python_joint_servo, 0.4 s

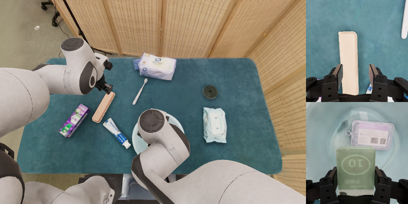R joints 37 -16 8 -167 4 150 9, 241 -21 124, -1 -1 -100, -24 -97 2, 49. L joints -18 1 16 -142 -1 143 -23, 474 237 153, 0 0 -100, -38 -92 0, 40. Camera 139 -24 858, 37 1 -93, 3 -100 0
right.servo_j([0.644, -0.286, 0.134, -2.921, 0.069, 2.615, 0.164])
right.gripper.move(0.049)
left.servo_j([-0.315, 0.020, 0.285, -2.475, -0.013, 2.493, -0.409])
left.gripper.move(0.040)

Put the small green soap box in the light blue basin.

right.servo_j([0.633, -0.029, 0.172, -2.994, 0.054, 2.988, 0.282])
right.gripper.move(0.009)
